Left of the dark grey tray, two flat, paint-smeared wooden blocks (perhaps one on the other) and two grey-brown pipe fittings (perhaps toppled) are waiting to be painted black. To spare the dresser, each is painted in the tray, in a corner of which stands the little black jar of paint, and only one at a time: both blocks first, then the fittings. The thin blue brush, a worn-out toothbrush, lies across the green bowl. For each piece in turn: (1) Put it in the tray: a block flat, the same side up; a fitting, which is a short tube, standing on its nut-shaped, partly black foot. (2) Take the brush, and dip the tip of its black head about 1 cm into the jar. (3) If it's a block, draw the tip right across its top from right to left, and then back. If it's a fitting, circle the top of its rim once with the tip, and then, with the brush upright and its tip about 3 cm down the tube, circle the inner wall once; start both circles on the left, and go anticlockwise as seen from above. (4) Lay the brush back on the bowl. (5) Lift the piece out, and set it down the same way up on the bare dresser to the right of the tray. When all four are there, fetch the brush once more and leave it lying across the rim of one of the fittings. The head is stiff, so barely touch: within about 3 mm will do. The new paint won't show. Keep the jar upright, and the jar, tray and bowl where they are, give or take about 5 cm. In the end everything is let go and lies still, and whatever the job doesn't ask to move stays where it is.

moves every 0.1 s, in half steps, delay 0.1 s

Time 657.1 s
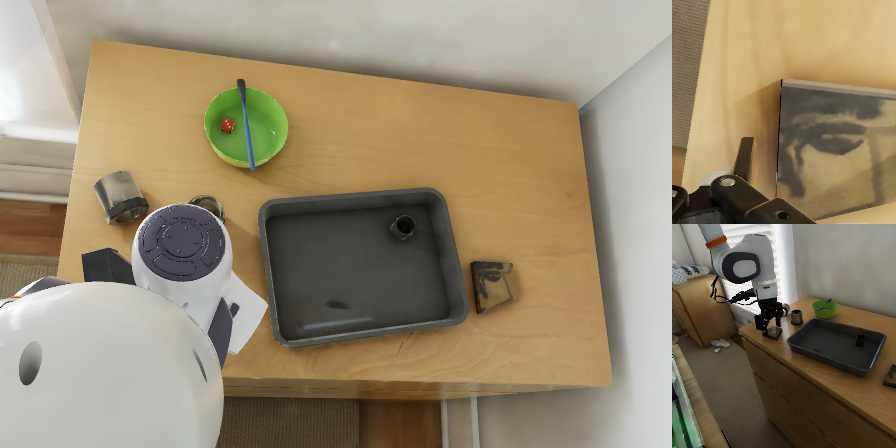C568 R496712286500600499478501598084e490550228

R500502502502502500460
R500500500500500500460
R500500500500500500460
R502500500500500500460
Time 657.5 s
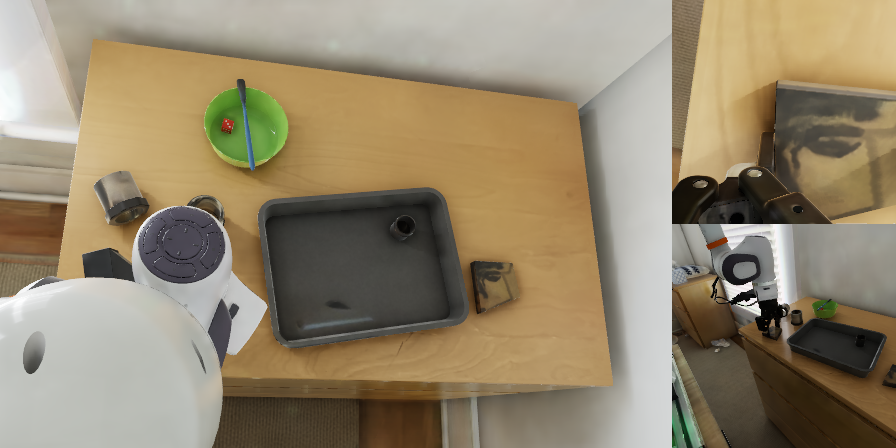C568 R496712286500600499478500598066e490551229

R502500500500500500460
R502474500500500500460
R504446500
R510434501500492500490
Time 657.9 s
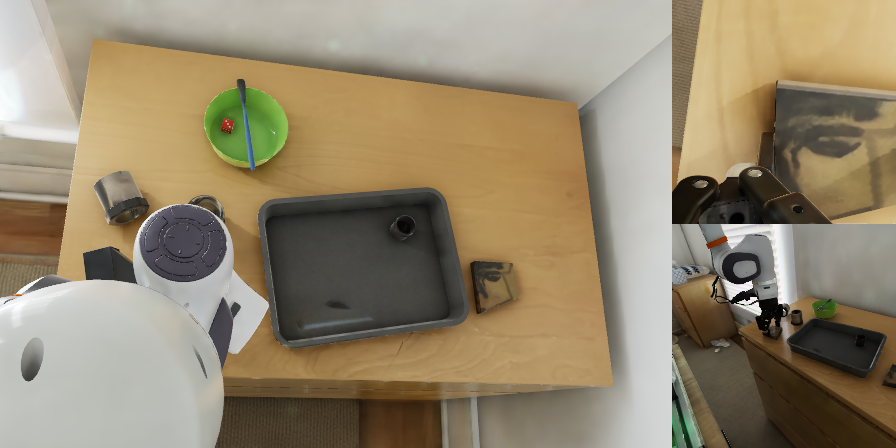C568 R497710287500600500478500598066e490549227

R516444501500486500490
R530468506500482498490
R534472510498478500490
R543480514498470500490
